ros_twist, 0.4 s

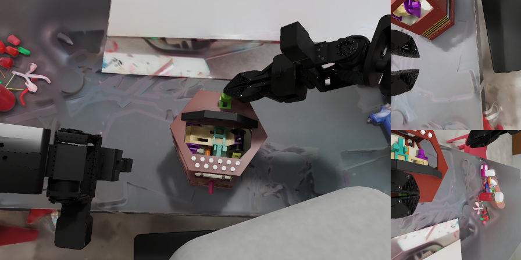R 449 -30 265, 13 77 -63, 99 -16 1, 0. L 310 214 224, 20 -5 -98, 17 99 -1, 18. Camera 151 56 914, 31 -2 -95, -5 -100 0

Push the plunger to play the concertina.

right_twist: {linear: {x: 0.001, y: 0.000, z: -0.019}, angular: {x: 0.00, y: -0.01, z: 0.01}}
right_gripper: {position: 0.000}
left_twist: {linear: {x: 0.000, y: 0.000, z: 0.000}, angular: {x: 0.00, y: 0.00, z: 0.00}}
left_gripper: {position: 0.018}
